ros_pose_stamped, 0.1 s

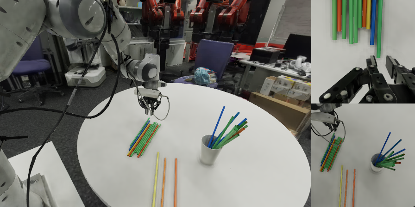R 645 158 42, -10 -4 -99, -46 89 1, 24. Camera 132 -418 545, 61 62 -49, 72 -69 2
pose: {position: {x: 0.6447, y: 0.1577, z: 0.0417}, orientation: {x: 0.238, y: -0.970, z: 0.010, w: 0.052}}
gripper: {position: 0.0237}

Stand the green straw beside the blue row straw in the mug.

pose: {position: {x: 0.6416, y: 0.1573, z: 0.0333}, orientation: {x: 0.239, y: -0.970, z: 0.013, w: 0.052}}
gripper: {position: 0.0243}
